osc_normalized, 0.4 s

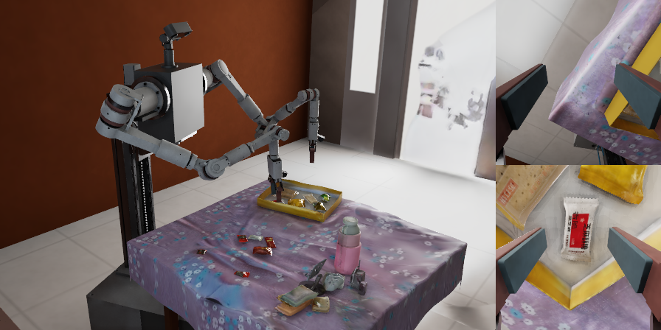R 416 145 44, 3 12 -99, 59 -80 -7, 60. L 509 416 142, 0 1 -100, 23 -97 -1, 67. Camera 949 -1676 884, -32 88 -34, 94 34 0

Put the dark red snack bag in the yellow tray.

[0.071, -0.529, 0.249, -0.031, 0.023, -0.124, -0.57, 0.000, 0.000, 0.000, 0.000, 0.000, 0.000, -0.74]
